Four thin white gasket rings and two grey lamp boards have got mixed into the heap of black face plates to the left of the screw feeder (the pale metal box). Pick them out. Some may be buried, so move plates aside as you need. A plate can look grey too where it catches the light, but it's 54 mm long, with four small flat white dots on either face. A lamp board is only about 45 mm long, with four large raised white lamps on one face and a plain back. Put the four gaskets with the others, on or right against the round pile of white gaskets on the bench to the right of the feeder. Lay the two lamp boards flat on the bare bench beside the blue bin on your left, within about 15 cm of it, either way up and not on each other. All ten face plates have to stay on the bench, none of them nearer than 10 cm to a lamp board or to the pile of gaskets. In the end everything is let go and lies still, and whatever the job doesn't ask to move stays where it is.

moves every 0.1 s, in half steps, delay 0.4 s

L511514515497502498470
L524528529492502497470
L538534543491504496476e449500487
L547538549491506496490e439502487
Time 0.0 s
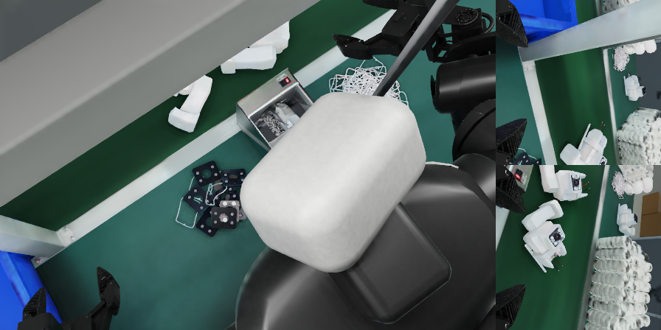C576 R547727378436559549562501579093e607716276 L426728261473560575594500534092e507687160

L552542545489508495500
L536524532493506495500
L535520531495506497500
L543532532491506496500e452522513
L557536541489508495500e445532523
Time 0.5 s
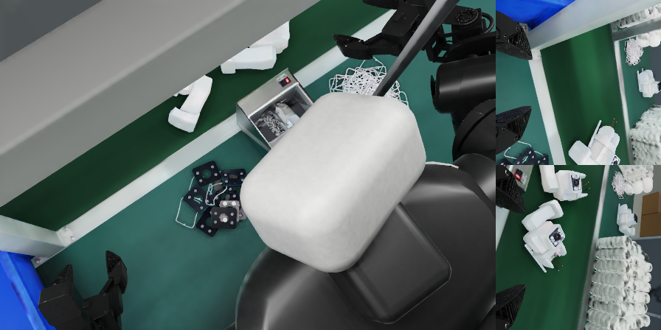C576 R547727378436559549562501579093e607716276 L432737268475567570595501533063e498688159

L538524529492508497500
L544522528492510494500
L552532523487512494500
L560532533487516494500e446542548
L542522524491512496500e455528534
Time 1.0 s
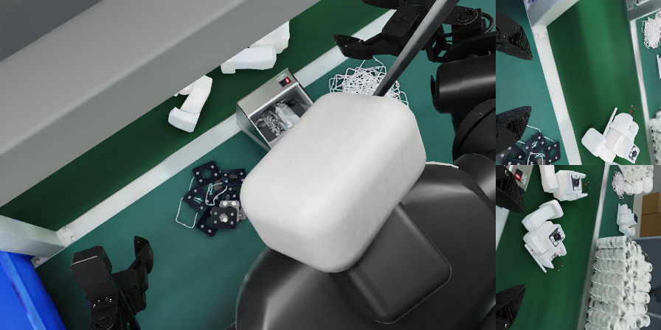C576 R547727378436559549562501579093e607716276 L442745275481573565596500528063e488695163

L541520518491512496500
L556530514485514494500
L567530519486516493500
L545516519492510494500
L536522508488510497500e431502533
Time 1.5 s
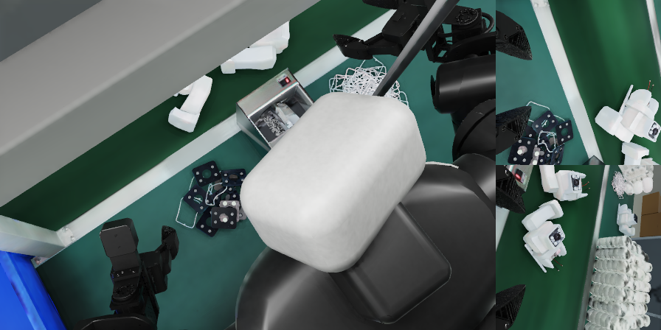C576 R547727378436559549562501579093e607716276 L454752280491581558598498519063e478703172

L548530508485514497500
L561534510482516495500
L545522509489510495500e456504540
L536524508491510496500e463500533
L542524502488512497500
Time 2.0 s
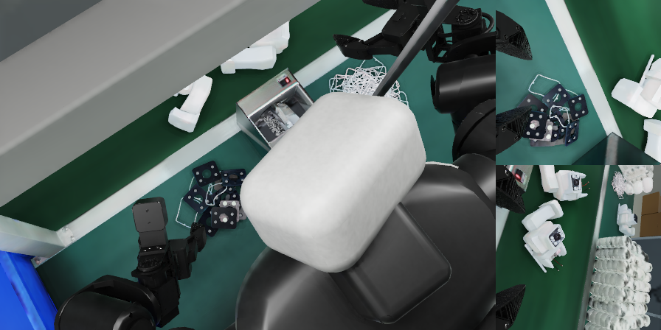C576 R547727378436559549562501579093e607716276 L468758283501587549600494508063e467708182

L542522507488510497500
L533518508492508497500e465496530
L528514505495506497500e458486519
L517512497496506499500
L511514498496506499500
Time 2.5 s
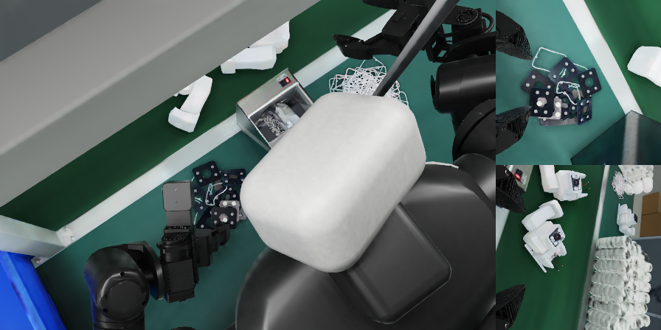C576 R547727378436559549562501579093e607716276 L480764285508592538600491499063e458710193

L507514500496504499500e468486515
L506512502e459480513
L502512497496504499500
L504512498
L502512501497502501500
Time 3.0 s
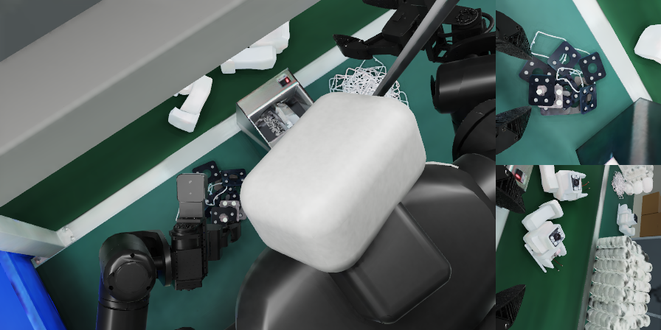C576 R547727378436559549562501579093e607716276 L485768286512593534599489495063e453709198

L506510499497504501500e469482513
L504506501e462476510
L498504496
hold
hold
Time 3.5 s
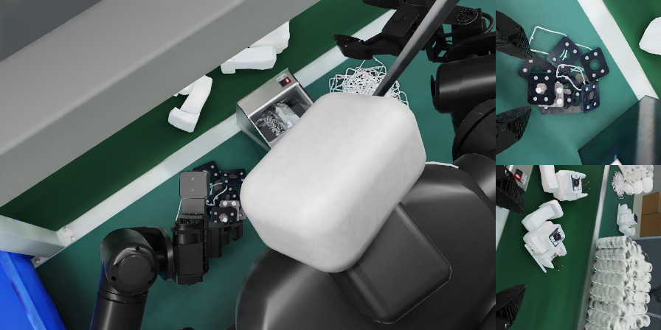C576 R547727378436559549562501579093e607716276 L486770286513594531599488494063e448707200

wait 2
L508516498
L517532497
L520536499
L515532503e500502507
L508522503e493496507
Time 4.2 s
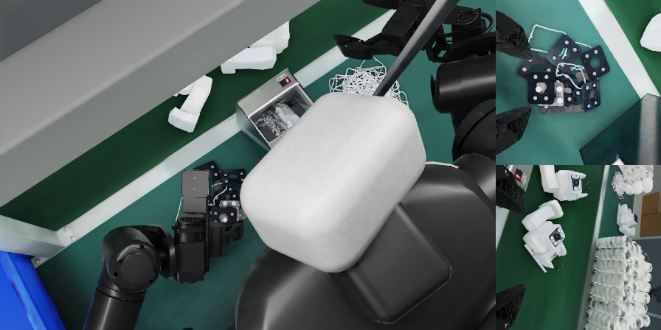C576 R547727378436559549562501579093e607716276 L486771286513594531599489493063e444705201

L501514498
L500506500
hold
L499500502498500499479
L499500502498500499479
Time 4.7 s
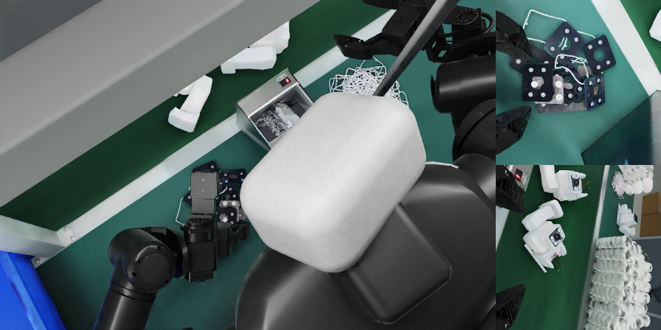C576 R547727378436559549562501579093e607716276 L489778286514594531599488493063e445706202

L498500503500498500485
L499500502500498500491
L500500500500500500491
L500500500500500500491
L500486500
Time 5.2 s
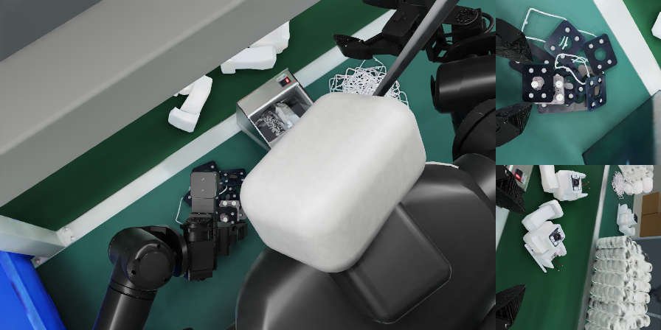C576 R547727378436559549562501579093e607716276 L489779286514594530599487493053e445706202

L500474500
L498460503
L498454503
L497462505
L498474503e479486505
L497486501e483488503
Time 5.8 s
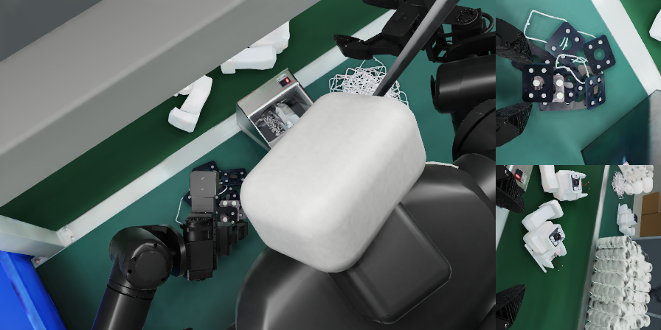C576 R547727378436559549562501579093e607716276 L489775286514594529599487493053e444705202

L499496497
hold
hold
L487508484493498503490
L472516471484494506490
